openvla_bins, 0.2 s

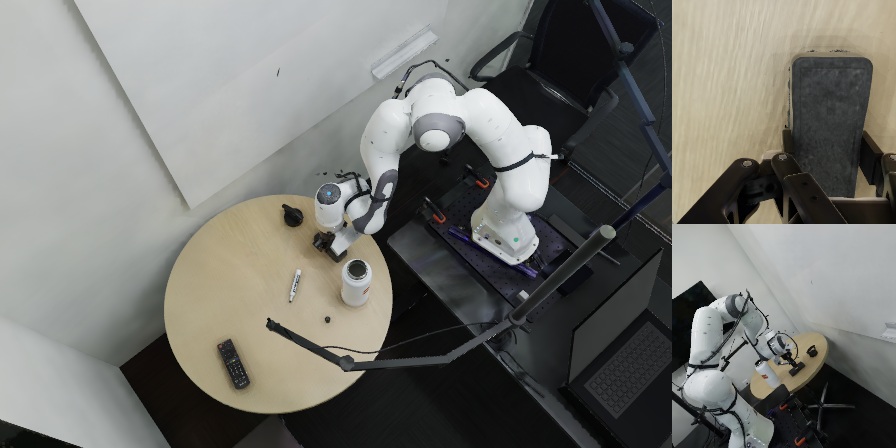R -19 72 1715, 0 46 89, -73 61 -32, 48. Camera 1582, 0 -46 -89

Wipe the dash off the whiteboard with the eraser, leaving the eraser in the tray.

126 112 105 133 125 128 23
